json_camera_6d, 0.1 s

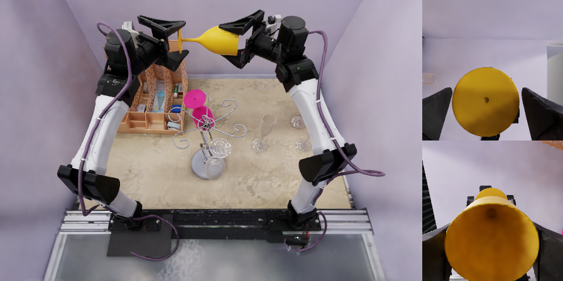R 39 -295 675, -81 -49 31, 2 51 86, 80. L -87 -297 676, 56 -71 42, 1 -50 -87, 88. Camera 951, 0 -49 -87
{"right": {"position": [0.039, -0.295, 0.675], "rotation": [0.584, -0.702, 0.407, 0.021, 0.514, 0.857], "gripper": 0.080}, "left": {"position": [-0.087, -0.297, 0.676], "rotation": [-0.827, -0.494, 0.268, 0.015, -0.496, -0.868], "gripper": 0.088}}

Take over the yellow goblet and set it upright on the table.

{"right": {"position": [0.046, -0.295, 0.672], "rotation": [0.584, -0.703, 0.405, 0.014, 0.508, 0.861], "gripper": 0.040}, "left": {"position": [-0.089, -0.299, 0.674], "rotation": [-0.827, -0.491, 0.274, 0.007, -0.496, -0.869], "gripper": 0.088}}
